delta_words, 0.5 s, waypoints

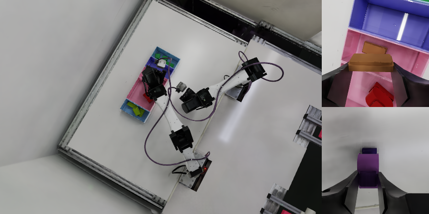R 169 1250 180, -33 91 24, 63 2 78, 31. L -49 1211 323, -2 73 68, 95 22 -21, 63. Camera 1336, 0 99 12, 100 0 0

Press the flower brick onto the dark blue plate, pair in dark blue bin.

R right 4 down 12 tipaway 0 close 11 L right 3 down 9 away 7 tipnear 3 cw 2 tipleft 1 close 11
